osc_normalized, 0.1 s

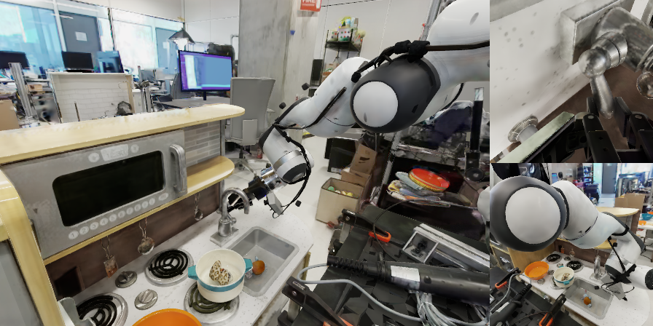R 758 -118 137, 54 63 -56, -13 72 69, 22. Camera 241 404 604, 60 -71 -37, -76 -65 4

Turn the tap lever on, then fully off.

[-0.001, 0.000, -0.002, 0.003, 0.006, 0.000, 0.92]
